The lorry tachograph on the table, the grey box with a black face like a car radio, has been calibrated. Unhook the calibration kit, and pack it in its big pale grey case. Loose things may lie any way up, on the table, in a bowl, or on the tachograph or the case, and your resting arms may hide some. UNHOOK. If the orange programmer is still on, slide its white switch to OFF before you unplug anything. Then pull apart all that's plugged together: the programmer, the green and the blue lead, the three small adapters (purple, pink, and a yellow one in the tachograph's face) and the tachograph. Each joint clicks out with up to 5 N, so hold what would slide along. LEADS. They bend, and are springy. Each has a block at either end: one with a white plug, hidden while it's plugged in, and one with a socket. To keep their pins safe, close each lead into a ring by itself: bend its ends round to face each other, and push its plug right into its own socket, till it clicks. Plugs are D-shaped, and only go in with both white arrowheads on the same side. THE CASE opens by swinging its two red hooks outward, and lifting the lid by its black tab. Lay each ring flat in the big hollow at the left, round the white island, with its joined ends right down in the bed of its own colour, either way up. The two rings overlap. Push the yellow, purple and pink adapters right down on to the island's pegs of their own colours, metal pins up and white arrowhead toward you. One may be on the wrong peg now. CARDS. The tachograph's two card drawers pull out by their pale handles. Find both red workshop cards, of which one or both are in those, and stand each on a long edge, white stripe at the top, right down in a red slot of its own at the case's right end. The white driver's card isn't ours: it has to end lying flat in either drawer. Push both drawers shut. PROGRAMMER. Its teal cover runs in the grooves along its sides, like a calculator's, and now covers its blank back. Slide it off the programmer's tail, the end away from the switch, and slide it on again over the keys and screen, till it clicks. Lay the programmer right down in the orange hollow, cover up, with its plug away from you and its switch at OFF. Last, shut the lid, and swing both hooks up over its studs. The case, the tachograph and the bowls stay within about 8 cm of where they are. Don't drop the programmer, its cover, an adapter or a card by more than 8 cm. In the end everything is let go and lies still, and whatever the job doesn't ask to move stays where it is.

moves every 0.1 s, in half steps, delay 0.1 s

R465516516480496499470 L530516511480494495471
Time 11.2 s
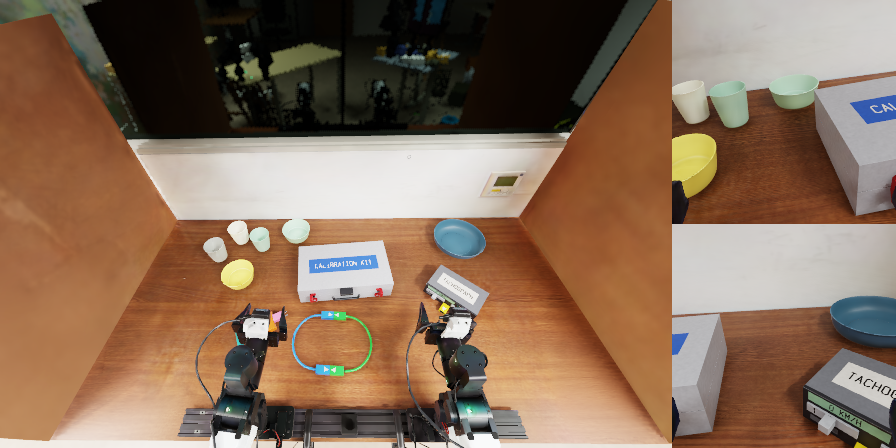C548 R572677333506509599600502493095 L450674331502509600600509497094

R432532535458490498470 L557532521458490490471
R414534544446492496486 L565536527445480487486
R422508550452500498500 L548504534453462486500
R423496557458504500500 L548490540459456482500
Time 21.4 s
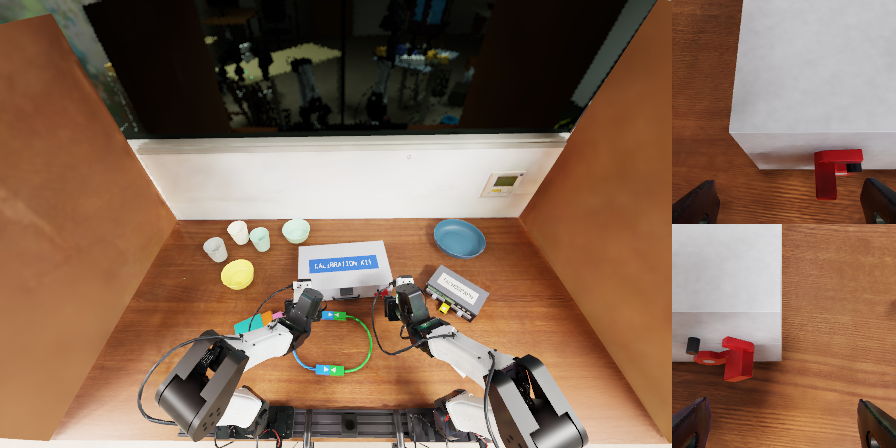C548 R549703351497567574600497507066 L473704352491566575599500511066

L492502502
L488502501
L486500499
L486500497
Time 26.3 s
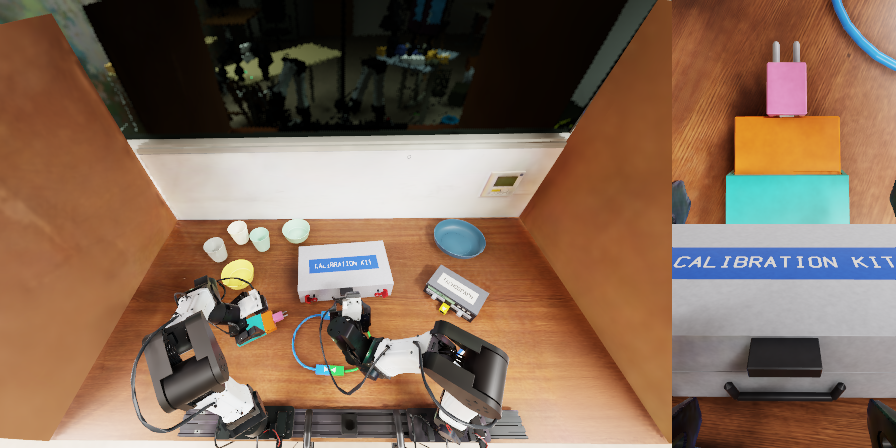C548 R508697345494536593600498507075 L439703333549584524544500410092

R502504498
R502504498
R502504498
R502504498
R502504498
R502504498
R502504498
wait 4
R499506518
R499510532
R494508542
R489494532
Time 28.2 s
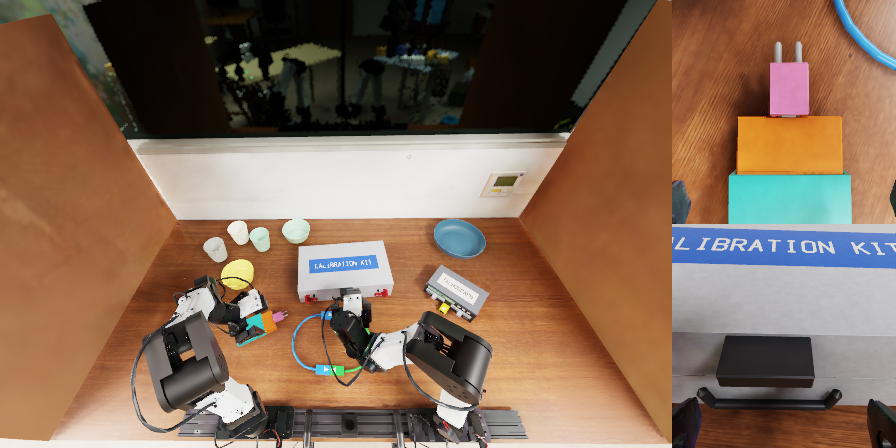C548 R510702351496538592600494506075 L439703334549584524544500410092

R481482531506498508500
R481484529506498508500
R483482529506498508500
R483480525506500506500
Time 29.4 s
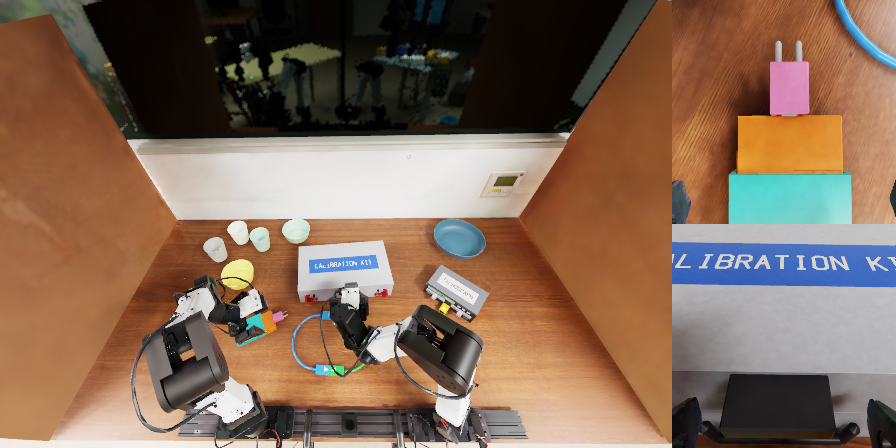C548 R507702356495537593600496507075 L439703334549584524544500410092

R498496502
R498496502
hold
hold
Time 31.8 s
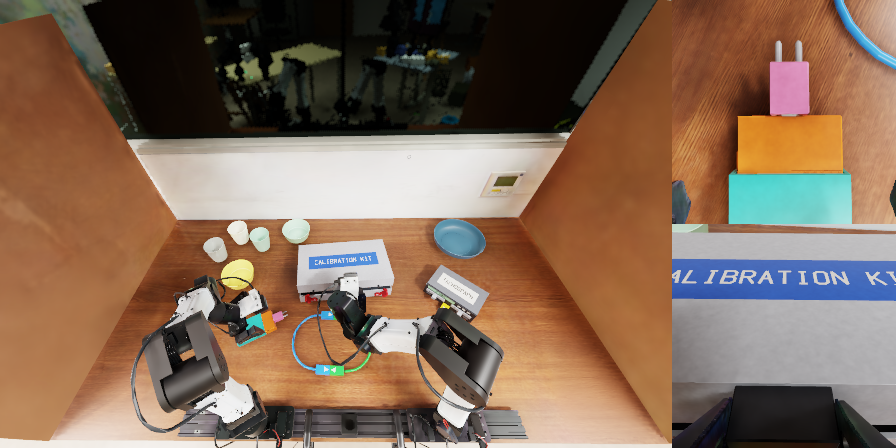C548 R507693359495542591600497507044 L439703334549584524544500410092

R497354562520504511500
R497352570516504509500
R498354580516502511500
R500366582514502511500
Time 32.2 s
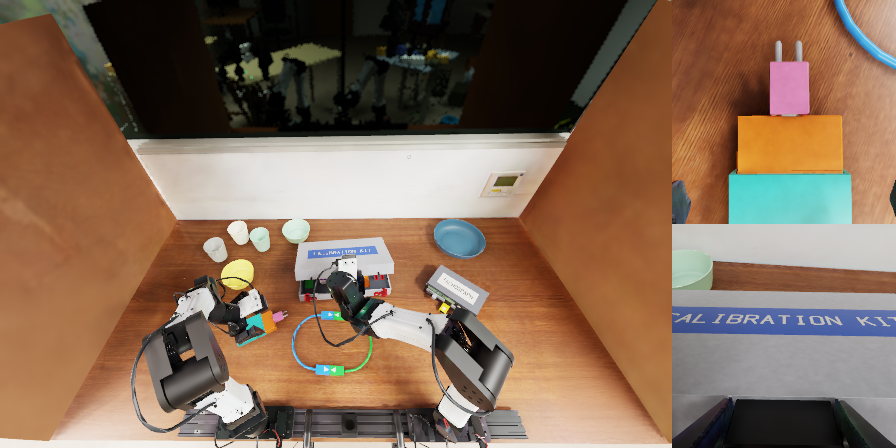C548 R506679368495540592600496507044 L439703334549584524544500410092

R500386584510502508500
R500402584508502504500
R500416578506500500500
R498428580
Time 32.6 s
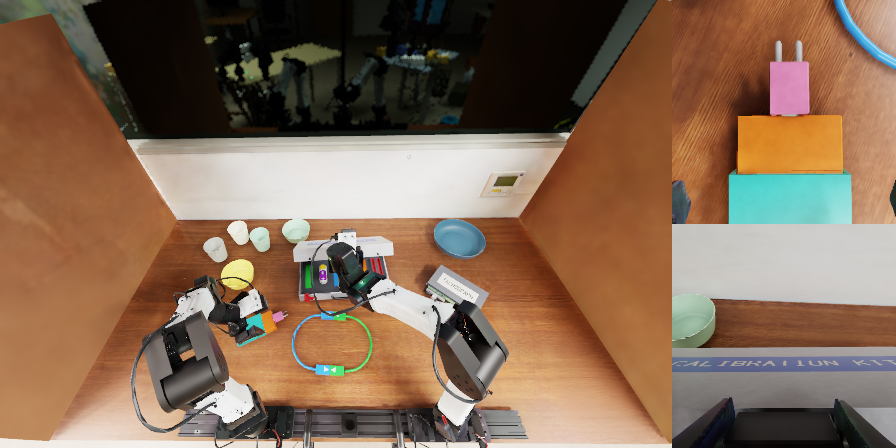C548 R505667380495539592600499506044 L439703334549584524544500410092

R498438584504498500500
R498446580
R498458582502500500500
R498466586
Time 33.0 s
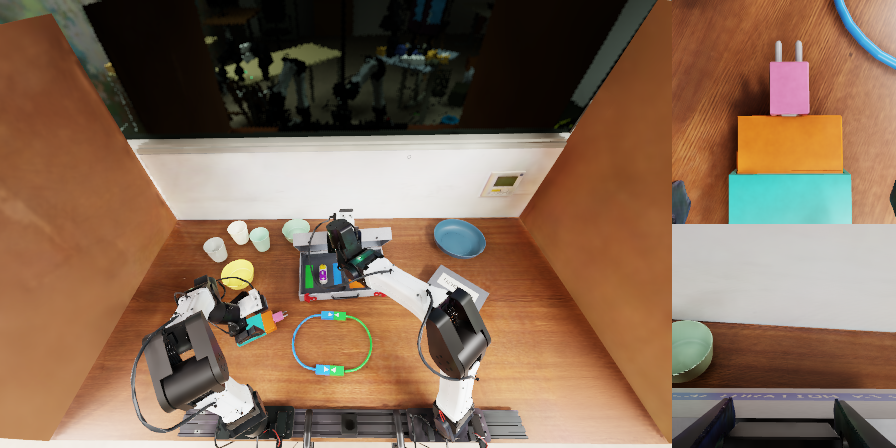C548 R504660393495541591600498506044 L439703334549584524544500410092

R498472582
R496482580502498500500
R496490582
R496494580500498500500
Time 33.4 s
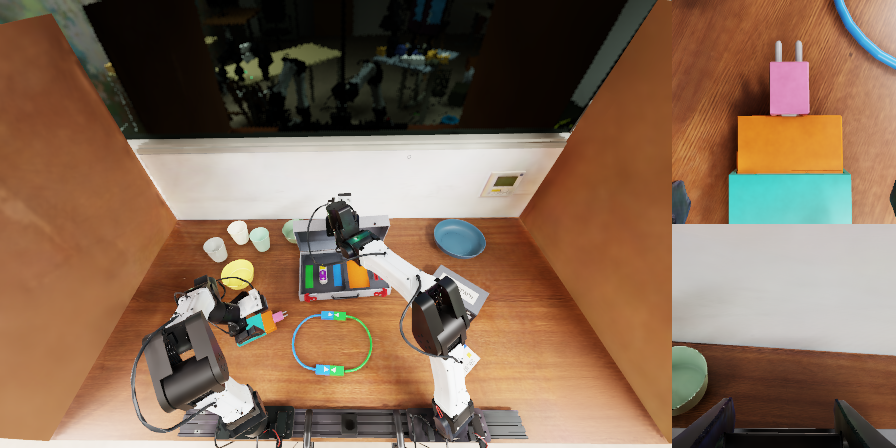C548 R503657407495541591600498506044 L439703334549584524544500410092

R495500568
R495504556
R498504548
R498506540
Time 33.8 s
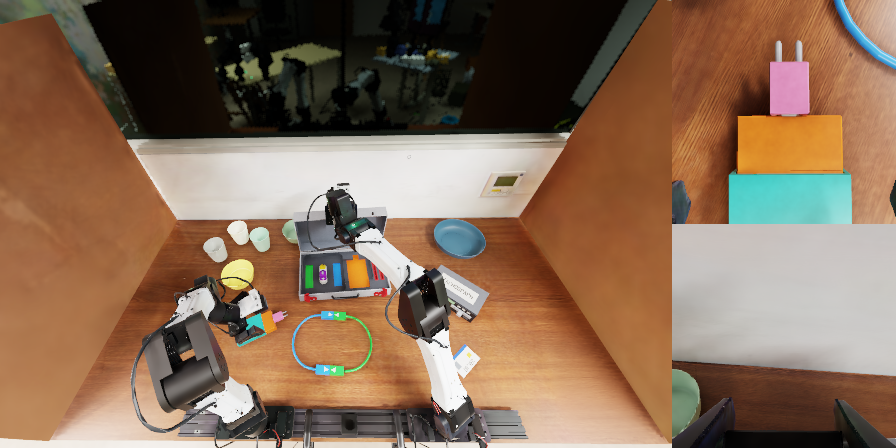C548 R502657417495541591600498506044 L439703334549584524544500410092

R499506532
R499506526
R499506524
R499506524498498498500
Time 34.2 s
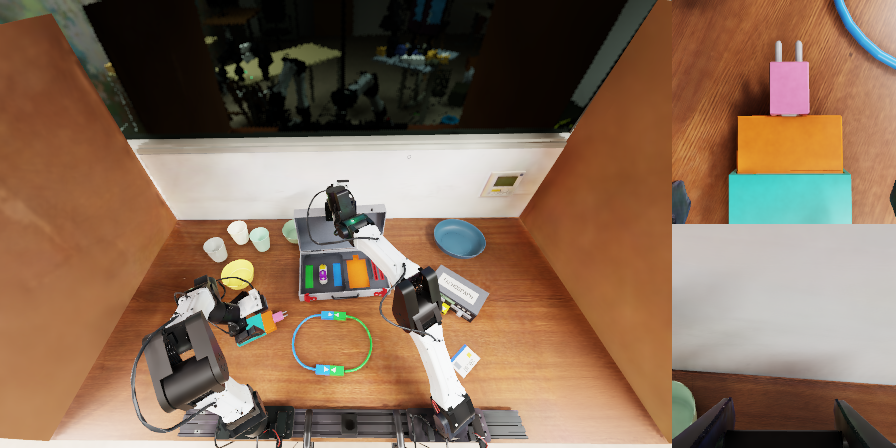C548 R502658422495541591600498506044 L439703334549584524544500410092

R499506524
R499506522
R499504518
R499502512
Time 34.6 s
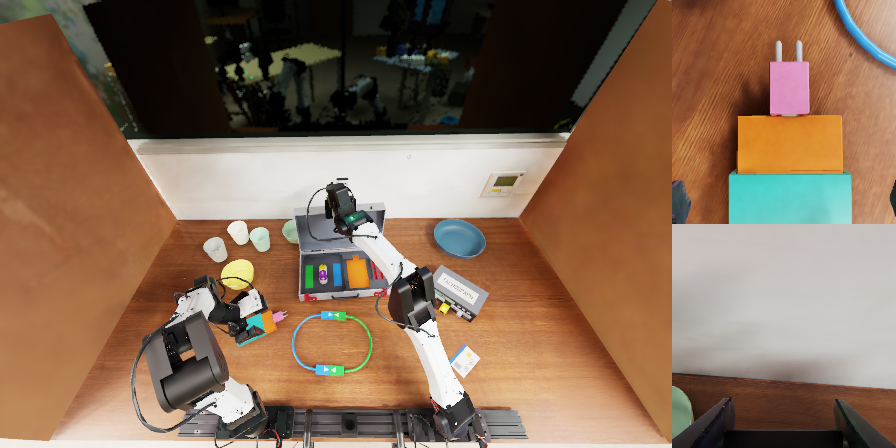C548 R502659425495542591600498506044 L439703334549584524544500410092

R500502508
R500502504
R500502504
R500502504
R500502504
R500502504
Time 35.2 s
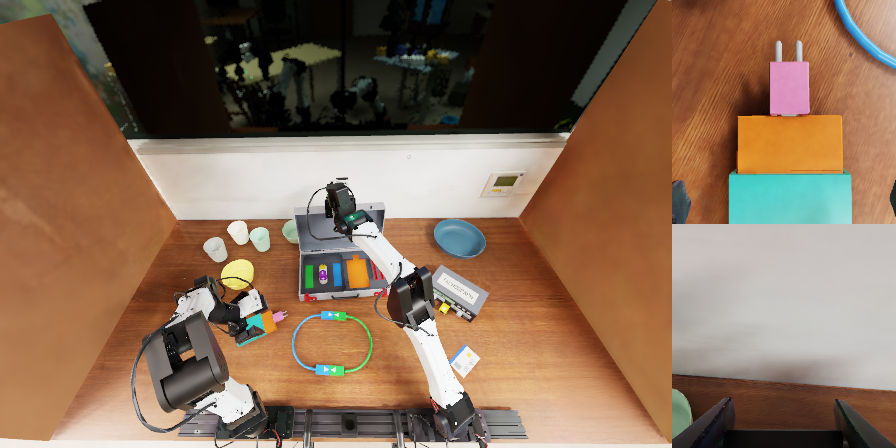C548 R502659426495542591600498506044 L439703334549584524544500410092

hold
hold
hold
L508514504
L518526507
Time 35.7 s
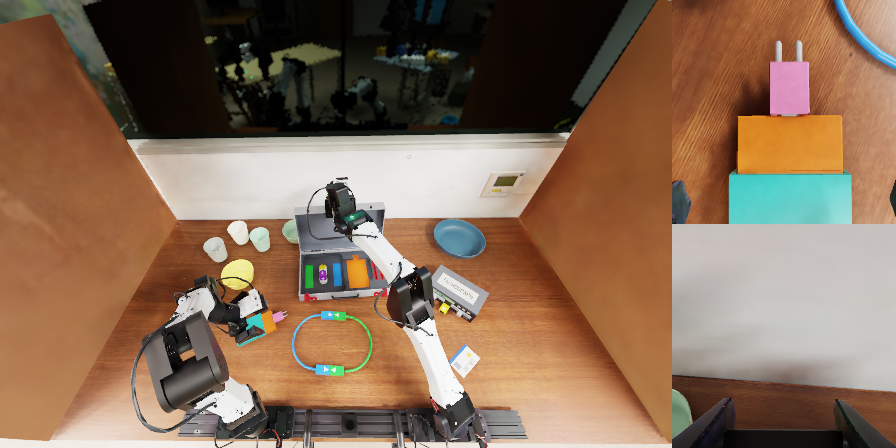C548 R502659426495542591600498506044 L439703334549584524543501410092

L518526501
L525534487490496496500
L525538485490496496500
L527540483490496496500
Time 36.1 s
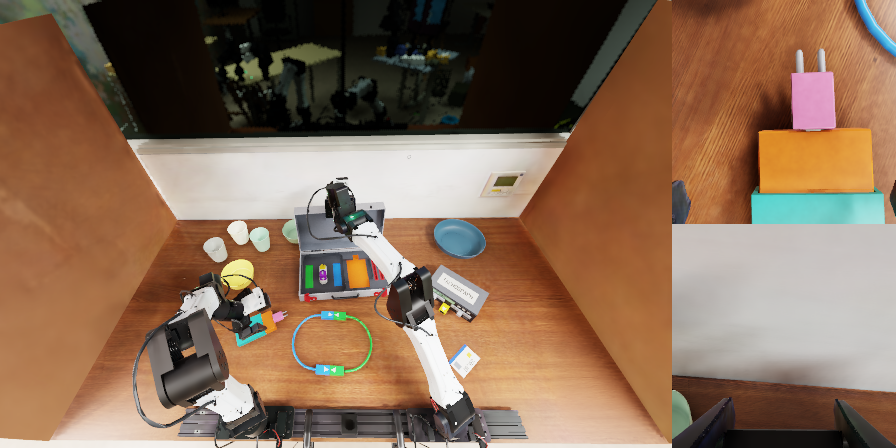C548 R502659426495542591600498506044 L440705338547584527542506409092

L521532481488496495500
L517528479488496495500
L515528483490496496500
L517530483492496496500
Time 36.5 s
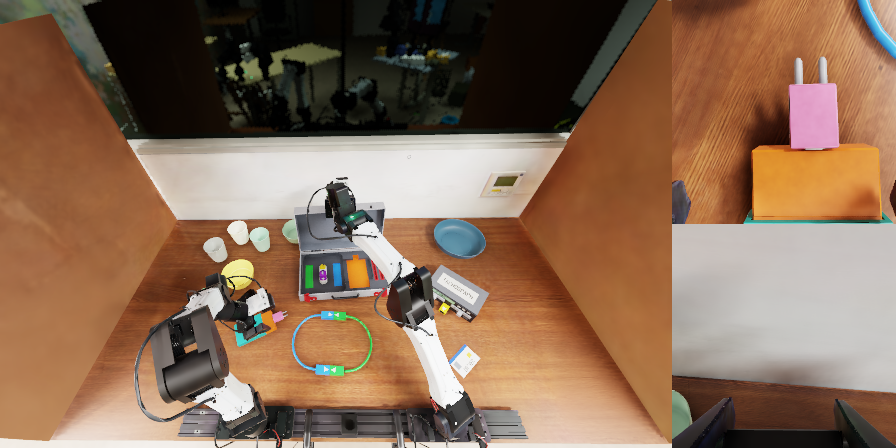C548 R502659426495542591600498507044 L442708338548584526542505409092

L519532479490496496500
L521532479490498496500
L517528479490498496500
L515522479490498496500
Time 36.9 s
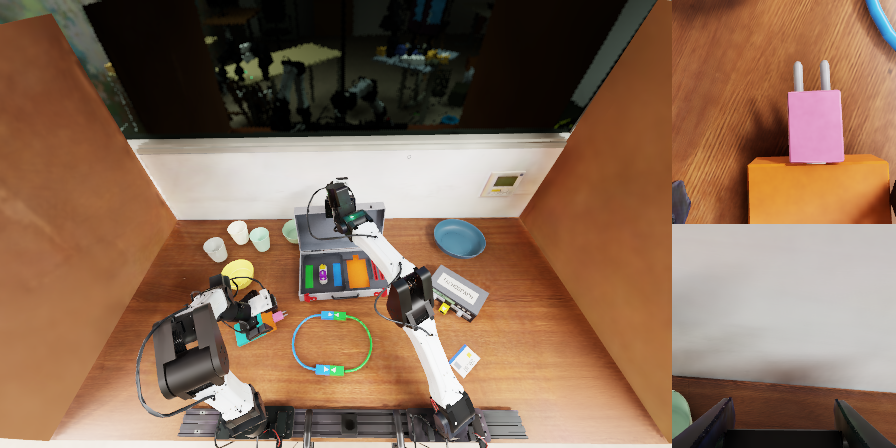C548 R502659426495542591600498507044 L444710339548584527542505409092

L511518478490496496500
L511516478492496496500
L509516478492496498500
L509516478492498498500
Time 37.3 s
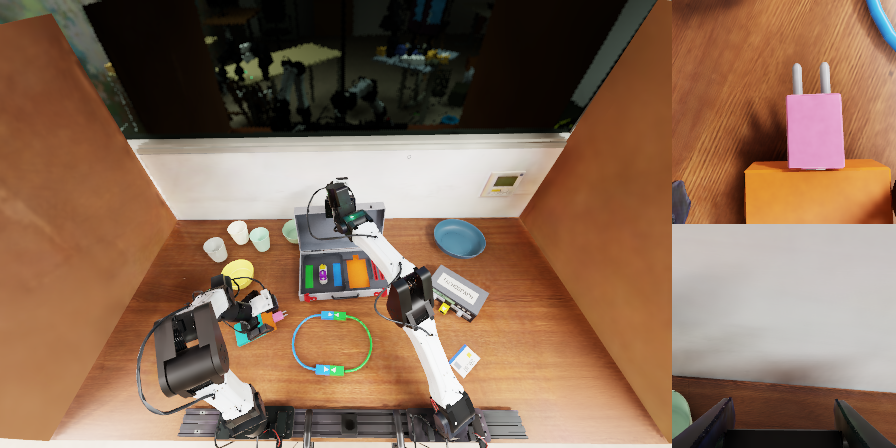C548 R502659426495542591600498507044 L444711339548584526543504410092

L507510484494498498500
L502506490
L502504494
hold
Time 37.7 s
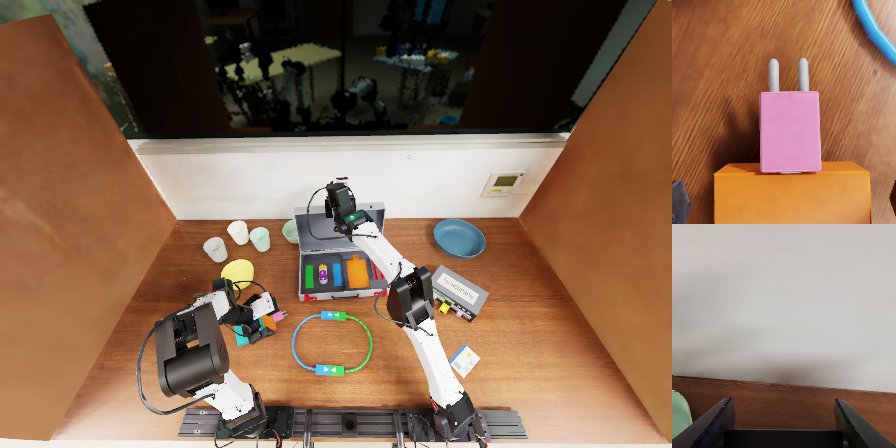C548 R502659426495542591600498507044 L445713337549584524543500410092

hold
hold
L500500500500500500460
L500500500500500500460
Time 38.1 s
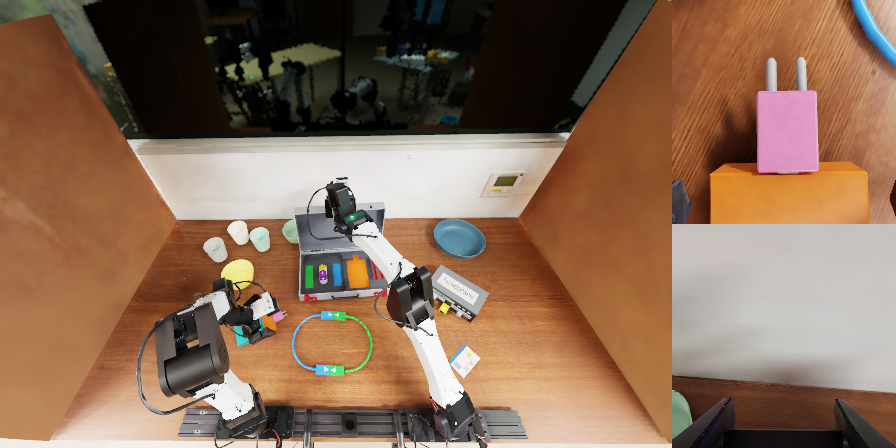C548 R502659426495542591600498507044 L445713336549584524544500410082

L500500500500500500460
L500500500500500500460
L500500500500500500460
L500500500500500500460
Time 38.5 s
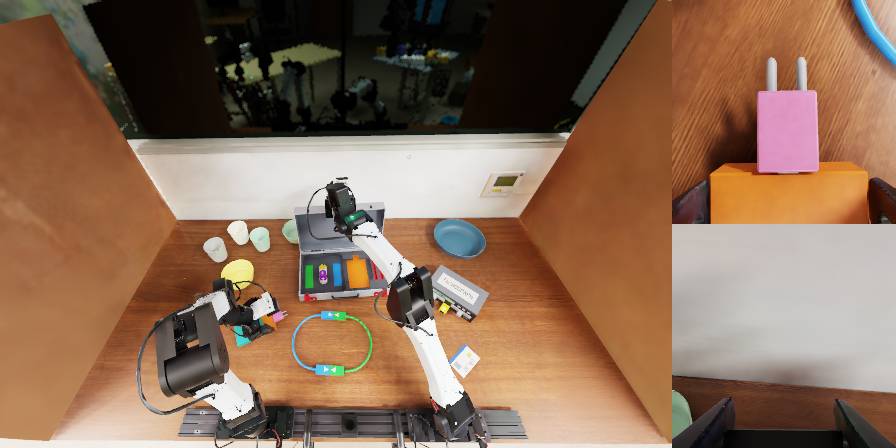C548 R502659426495542591600498507044 L445713336549584524544500410070

hold
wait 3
L500500500500500500514
L500500500500500500505
hold
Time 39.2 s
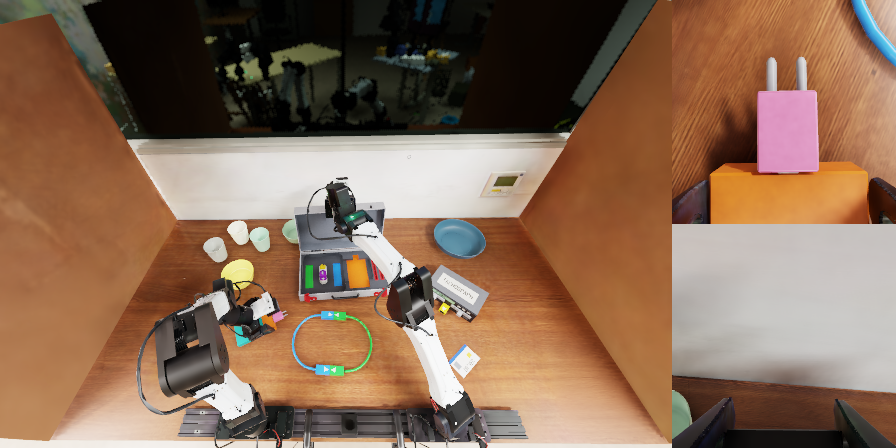C548 R502659426495542591600498507044 L445713336549584524544500410074

hold
hold
hold
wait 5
L500500500500500500460
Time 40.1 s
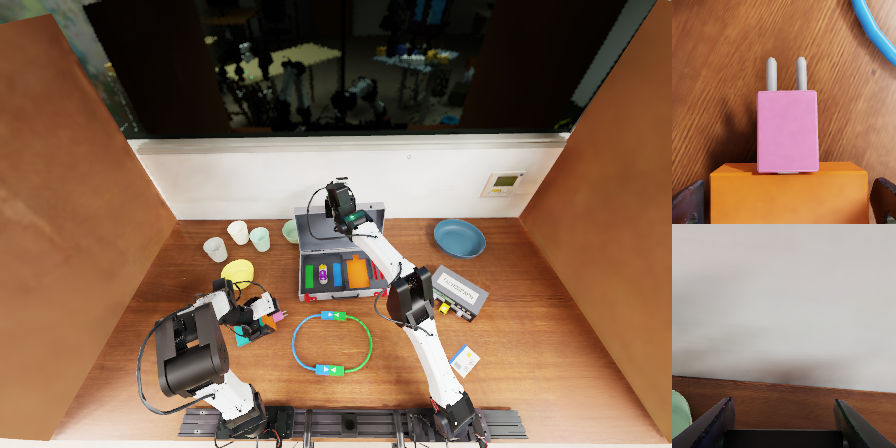C548 R502659426495542591600498507044 L445713336549584524544500410074

L500500500500500500460
L500500500500500500460
L500500500500500500460
L500500500500500500460
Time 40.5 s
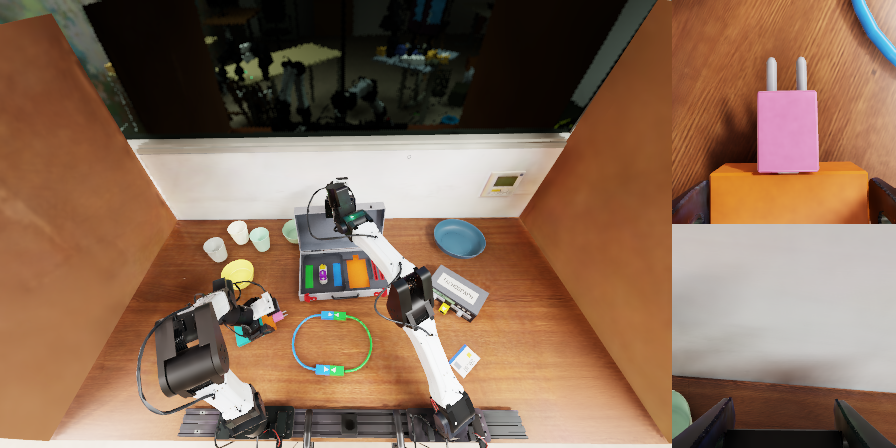C548 R502659426495542591600498507044 L445713336549584524544500410070

hold
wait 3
L500500500500500500514
L500500500500500500505
hold
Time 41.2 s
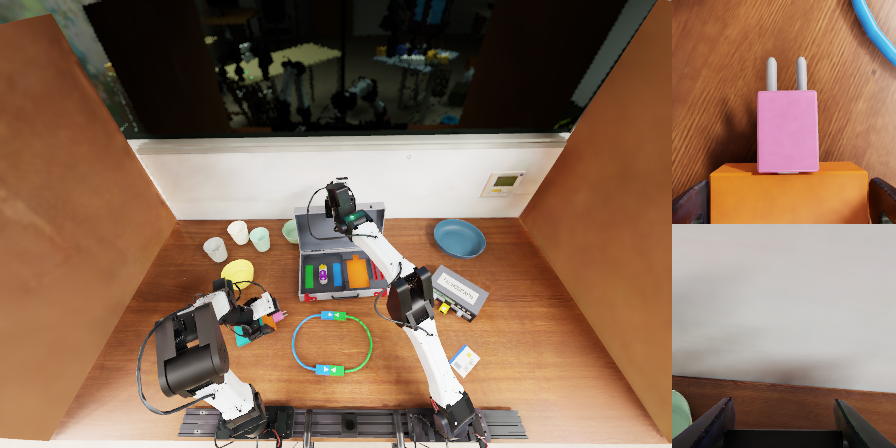C548 R502659426495542591600498507044 L445713336549584524544500410074

hold
hold
hold
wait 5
L500500500500500500460
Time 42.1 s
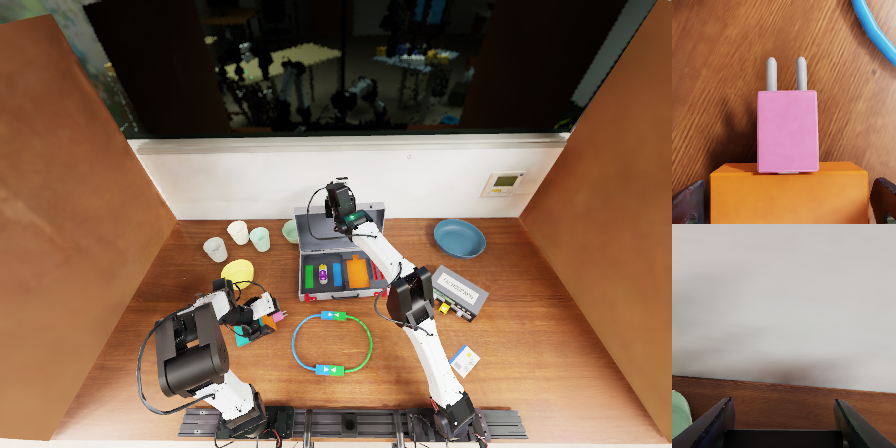C548 R502659426495542591600498507044 L445713336549584524544500410074

L500500500500500500460
L500500500500500500460
L500500500500500500460
L500500500500500500460
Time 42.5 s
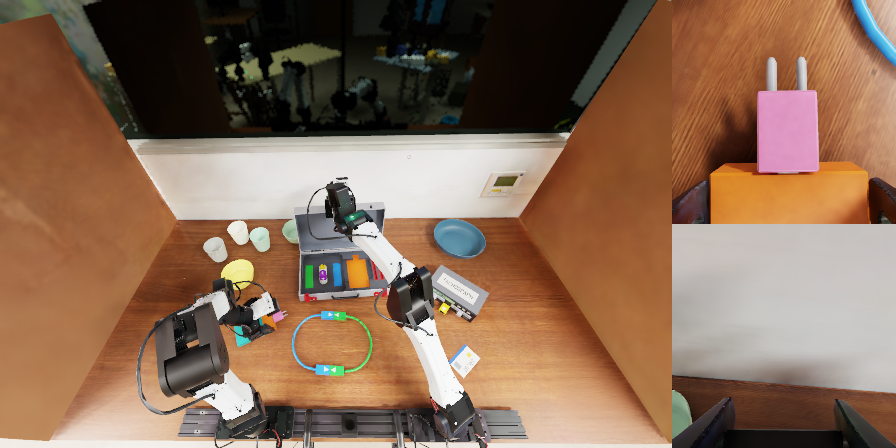C548 R502659426495542591600498507044 L445713336549584524544500410070

hold
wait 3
L504500502495500512514
L506500504491500522508
L504500502491500520506
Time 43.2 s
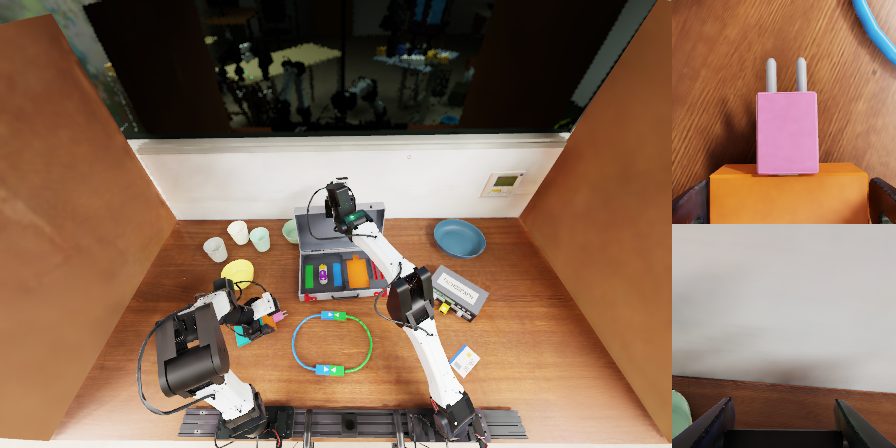C548 R502659426495542591600498507044 L446713336547585522543500410075

L492494506497496514500
L488488509502496508500
L490488510502496506500
L490488510504498506500
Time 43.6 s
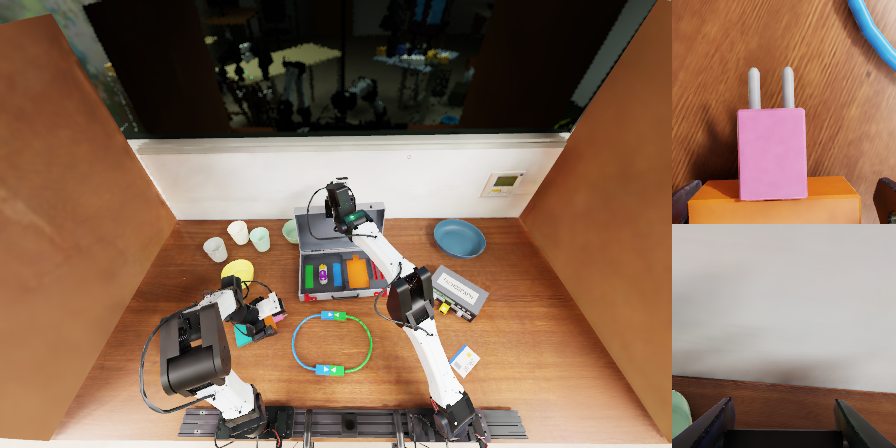C548 R502659426495542591600498507044 L447715336543588518542498409077

L489488512504498506500
L492488510504498506500
L494488510
L496490510
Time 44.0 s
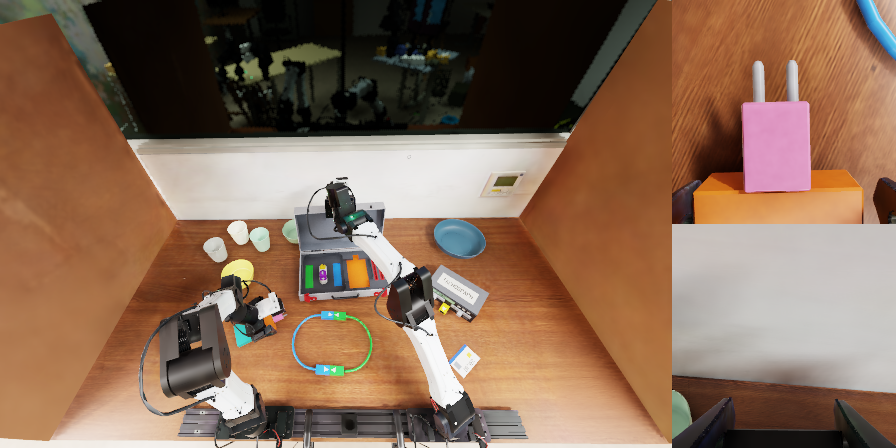C548 R502659426495542591600498507044 L446714336540589519544499410077

L500492510
L502494508
L502496504
L502498502
